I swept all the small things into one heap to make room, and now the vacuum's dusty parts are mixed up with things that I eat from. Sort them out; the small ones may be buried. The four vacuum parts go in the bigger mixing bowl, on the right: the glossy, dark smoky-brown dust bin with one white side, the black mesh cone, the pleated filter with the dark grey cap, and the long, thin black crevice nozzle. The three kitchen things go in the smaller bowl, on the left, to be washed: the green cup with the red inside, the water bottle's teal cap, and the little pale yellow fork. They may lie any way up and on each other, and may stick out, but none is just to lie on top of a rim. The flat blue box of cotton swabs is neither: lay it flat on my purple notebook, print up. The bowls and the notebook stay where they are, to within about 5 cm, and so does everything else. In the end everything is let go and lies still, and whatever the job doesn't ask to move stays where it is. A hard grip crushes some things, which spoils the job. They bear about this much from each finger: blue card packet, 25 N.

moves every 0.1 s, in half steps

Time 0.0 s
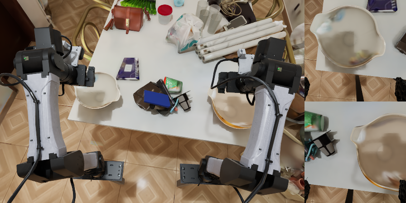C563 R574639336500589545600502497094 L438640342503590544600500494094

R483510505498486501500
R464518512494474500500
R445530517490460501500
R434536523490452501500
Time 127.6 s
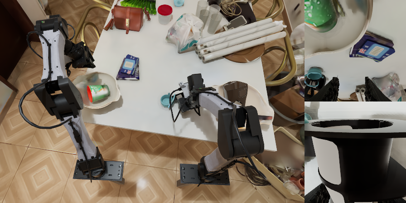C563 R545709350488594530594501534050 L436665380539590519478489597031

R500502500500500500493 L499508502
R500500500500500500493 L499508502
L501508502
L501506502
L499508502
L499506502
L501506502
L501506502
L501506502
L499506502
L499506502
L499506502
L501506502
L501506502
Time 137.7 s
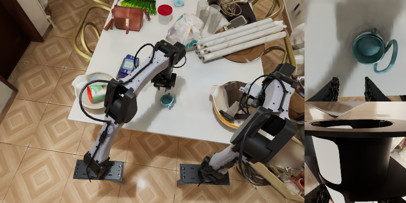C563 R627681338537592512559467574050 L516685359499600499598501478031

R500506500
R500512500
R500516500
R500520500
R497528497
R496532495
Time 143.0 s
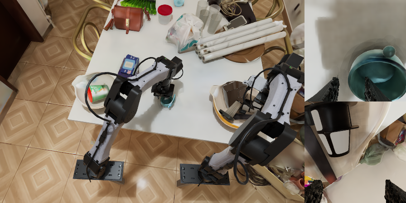C563 R626669339539591514558464573066 L516706359499600498597501478031

R493470491 L503532503
R494472493 L503532503
R496480493 L501530502
R496486493 L503526503
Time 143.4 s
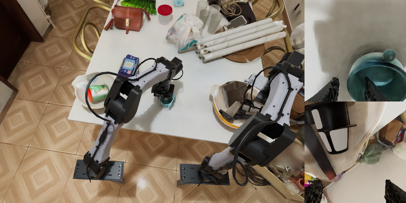C563 R625666339539591515558463572066 L516707359499600499597501478031

R501490496 L501526502
R502496499 L500524500
L500524500
L500524500
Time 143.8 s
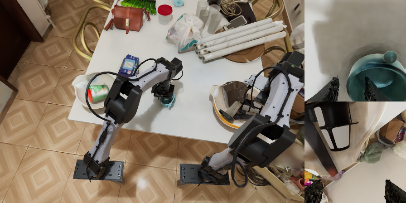C563 R625665338540591514558463572066 L516708359499600499597500478031

L500520500
L501516502
L500512500
L500510500
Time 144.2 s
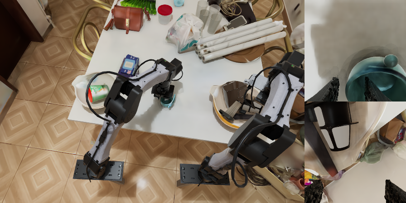C563 R625665338540591514558463572066 L517709360500600500597500478031

L498510499
L498510499
L497508497
L498506499
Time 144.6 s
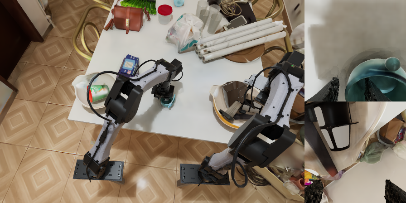C563 R625665338540591514558463572066 L517710360499600499597500478031

hold
hold
hold
L499498498500500500494
L499498498500500500494
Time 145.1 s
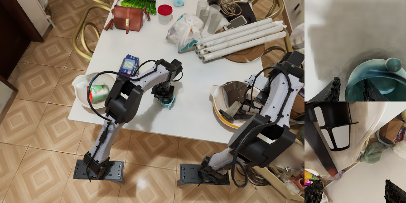C563 R625665338540591514558463572066 L517711360499600499597500478027

L499498498498500501488
L499498498498500501488
L500498500500500500489
L500498500500500500491
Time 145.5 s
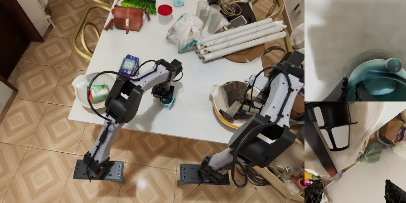C563 R625665338540591514558463572066 L516711359499600499597500478012

L500498500500500500493
L500498500500500500495
L500498500500500500495
hold
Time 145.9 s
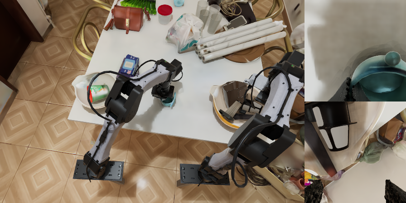C563 R625665338540590514558463572066 L517711359499600499597500478005

hold
L500498500500500500504
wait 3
L500468500
L500438500
L500400500
L500376500
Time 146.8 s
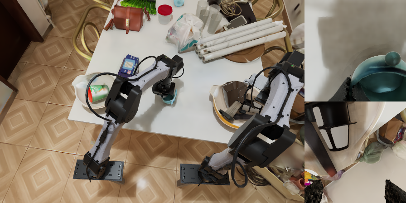C563 R625665338540590514558463572066 L517702361500600500598500478005

L494360493501500498500
L488354487503500497500
L460366484508496498500
L435374489514492498500
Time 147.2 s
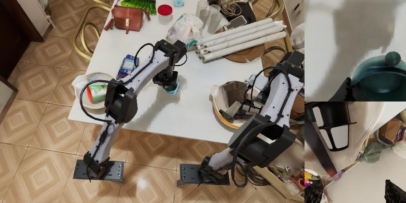C563 R625665338540590514558463572066 L517684362503600503598498479005

L409402494516488504500
L397416504520484505500
L393436509522484511500
L396456514525484510500
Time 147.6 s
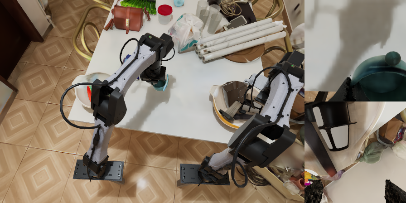C563 R625665338540590514558463572066 L502676361499600505599502488005

L403464523531484508500
L405464531539484506500
L439456536540490501500
L440454539544492500500
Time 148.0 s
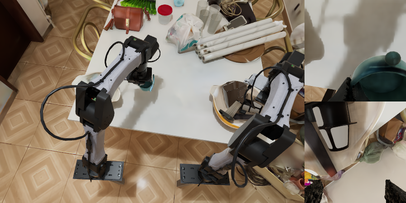C563 R625665338540590514558463572066 L488677362493599511600507497005

L435458541544490502500
L417462538543486507500
L434458539541488505500
L435456543543488505500
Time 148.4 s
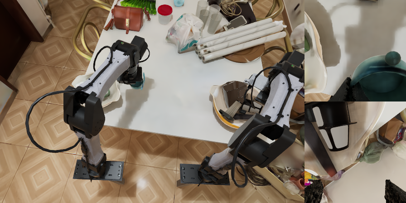C563 R625665338540590514558463572066 L477677363489598519599510505005

L431458542543488507500
L416460540544484509500
L432456538539488508500
L432452540540488510500
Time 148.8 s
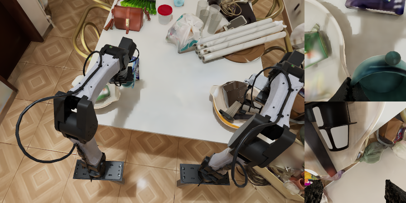C563 R625665338540590514558463572066 L466677365484595527598512514005

L428454541542486511500
L413456539543482513500
L429454534539486512500
L428450539541486514500
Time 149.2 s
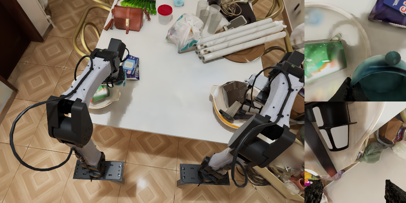C563 R625665338540590514558463572066 L455677367478592532596515522005

L424450540544484515500
L409452538544480517500
L425448535540484516500
L425446537540484518500
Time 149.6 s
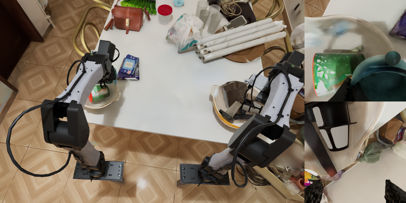C563 R625665338540590514558463572066 L444678369471588537593518532005

L423448538543482519500
L408452536543478521500
L424448532538482518500
L432462533538484518500
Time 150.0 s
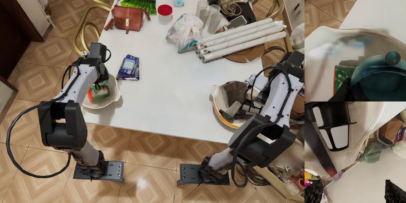C563 R625665338540590514558463572066 L433679371462584540589520541005

L445476534538486517500
L444490530536486517500
L446482531535486515500
L462478533533490514500
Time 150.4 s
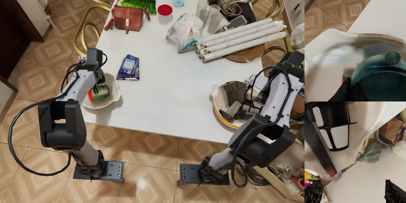C563 R625665338540590514558463572066 L428685371458581541586521546005

L476478534530494512500
L483484528526496511500
L484486523522496511500
L486484523522496511500
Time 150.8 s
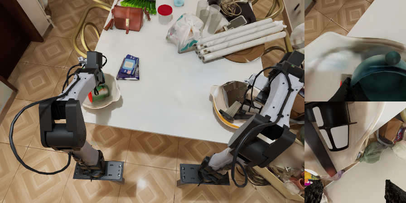C563 R625665338540590514558463572066 L426687373457578545586520547005

L485486521519496509500
L485490521517494510500
L484494519517496510500
L484492519515496510500
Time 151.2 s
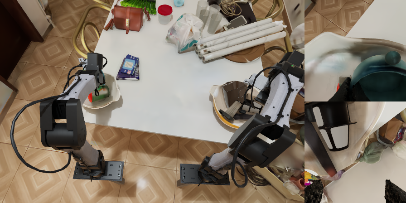C563 R625665338540590514558463572066 L426689373457577547586519548005

L486488516515496510500
L486484516515496508500
L485482514515496508500
L485482514513496509500
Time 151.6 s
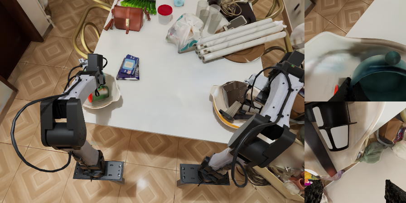C563 R625665338540590514558463572066 L426689374456577547586519548005

L485482514513496509500
L487480514513496509500
L491482513512496505500
L494484510509498504500
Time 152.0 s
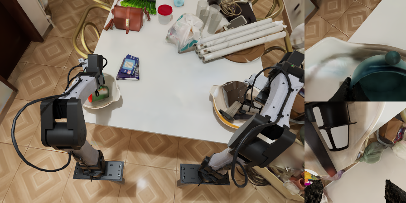C563 R625665338540590514558463572066 L425688375453574549584520550005

L498486507507498502500
L499490504
L501494502
L502496499
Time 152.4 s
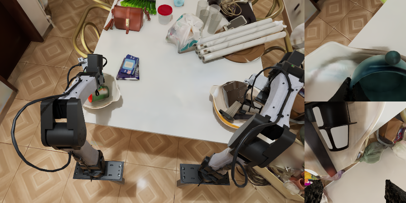C563 R625665338540590514558463572066 L424688375452572550584520551005

L502496499
L502496499
L502496499
L502496499
L502496499
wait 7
L501504498
L503510495
L503512495
L503516495
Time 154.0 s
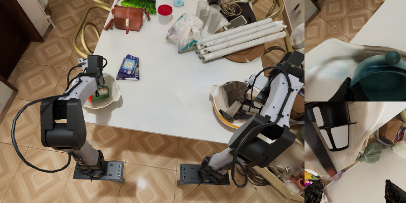C563 R625665338540591514558463572066 L424688374452573549584521551005

L503516497
L503514497
L501514498
L503518495
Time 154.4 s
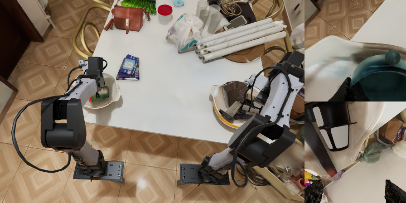C563 R625665338540591514558463572066 L424690374452572550584520551005

L503520495
L504524491
L505528488
L506530486
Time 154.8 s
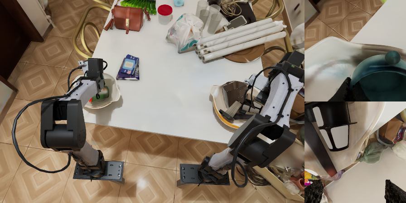C563 R625665338540591514558463572066 L424690374452570552584519552005

L506536484493500498500
L507540481491500498500
L509544479491500496500
L509542479489500497516
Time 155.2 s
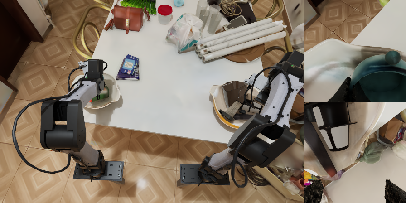C563 R625665338540591514558463572066 L424690375451568554583518553007

L500500500500500500516
L500500500500500500511
hold
hold
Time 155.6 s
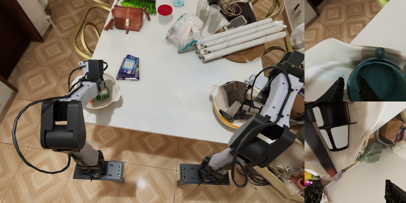C563 R625665338540591514558463572066 L424690375451568555583517553020

hold
hold
L517474481
L536444459
L538426450486508495500
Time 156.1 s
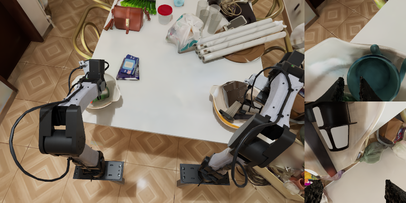C563 R625665338540591514558463572066 L428684372452567556584517551020

L530426450471514492500
L514442461459520486500
L514462461449528481500
L514478455444534476500
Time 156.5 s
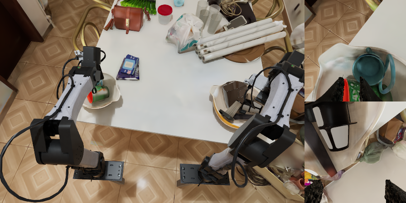C563 R625665338540591514558463572066 L429669370459574553588517544020

L521480455441538473500
L525486456441540468500
L529494457440542465500
L531506454442540464500
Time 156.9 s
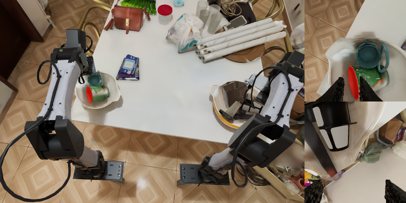C563 R625665338540591514558463572066 L429659367473585546594514530020

L533506455448536462500
L533518462458528470500
L531528469469520477500
L527534476474514482500
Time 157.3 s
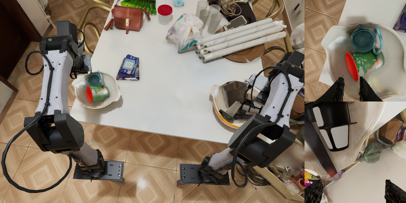C563 R625665338540591514558463572066 L430656364486592536598508518020

L521532486480510487500
L517528493484508488500
L515526496487508489500
L512520499489506491500
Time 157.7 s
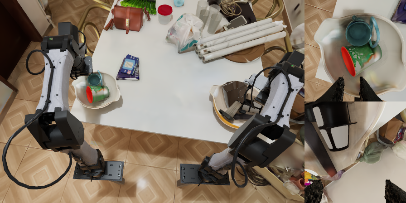C563 R625665338540591514558463572066 L432658362490595531599506514020

L508510498494504493500
hold
hold
hold
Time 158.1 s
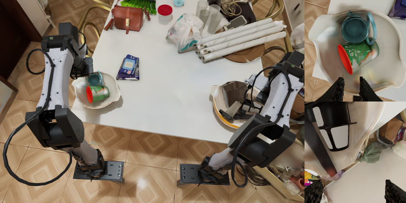C563 R625665338540591514558463572066 L433660362494596528599503512020

hold
hold
R500500500500500500528 L498498501501498502540
R499500498500500500528 L498498501501498502540
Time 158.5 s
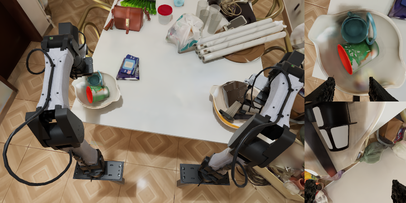C563 R625665338540591514558463572086 L433660362494596528599503512049

R500500500500500500514 L498500501501498502540
L498500501501498502535
L498500501500498500524
L498500501500498500508
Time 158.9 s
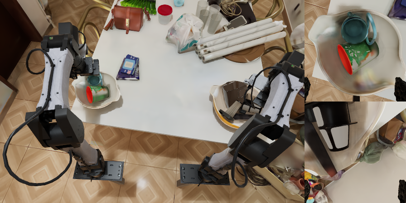C563 R625665338540591514558463572093 L433660362494596528599503512093

hold
hold
hold
hold
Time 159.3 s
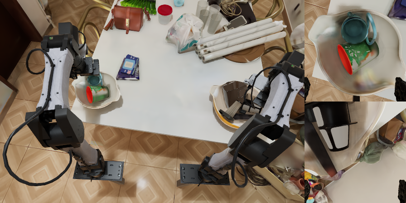C563 R625665338540591514558463572093 L433660362494596528599503512093

hold
hold
hold
hold
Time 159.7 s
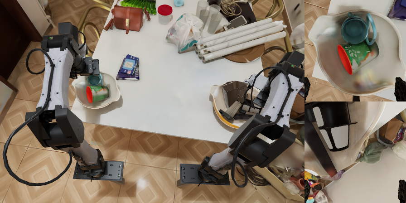C563 R625665338540591514558463572093 L433660362494596528599503513093

hold
hold
hold
hold
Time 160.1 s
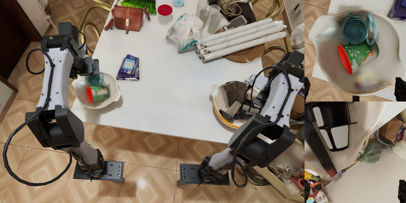C563 R625665338540591514558463572093 L433660362494596528599503513093

done
